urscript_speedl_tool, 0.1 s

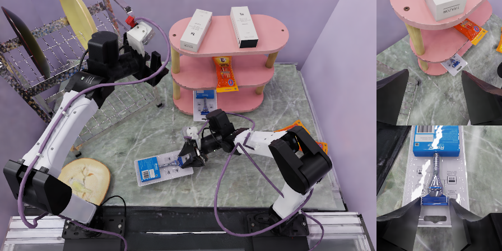R -8 872 387, -90 36 -25, -26 2 97, 42. L -88 586 574, 66 27 70, 73 -1 -69, 79. Camera 958, 1 85 52, 100 -1 0

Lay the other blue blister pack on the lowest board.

speedl(in_tool([0.001, -0.003, 0.007, 0.00, 0.00, 0.00]), a=5) # right
rq_move(255) # right
speedl(in_tool([0.000, 0.000, 0.000, 0.00, 0.00, 0.00]), a=5) # left
rq_move(22) # left
